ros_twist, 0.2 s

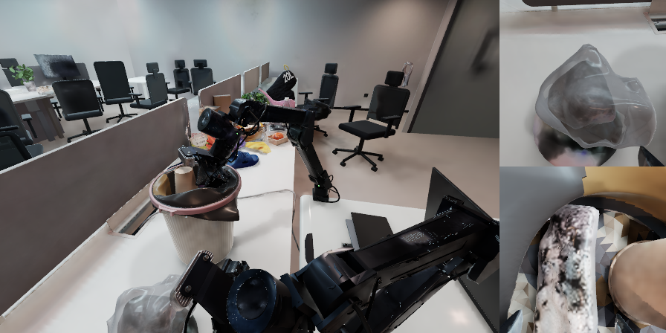R 387 57 252, 42 37 -83, 66 -75 0, 52. L 280 361 223, 87 -10 -48, -11 -99 1, 87. Camera 148 523 599, 18 -86 -49, -98 -21 0

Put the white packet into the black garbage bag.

right_twist: {linear: {x: -0.066, y: -0.057, z: 0.160}, angular: {x: 0.15, y: -0.16, z: 0.00}}
right_gripper: {position: 0.052}
left_twist: {linear: {x: 0.000, y: 0.000, z: 0.000}, angular: {x: 0.00, y: 0.00, z: 0.00}}
left_gripper: {position: 0.088}
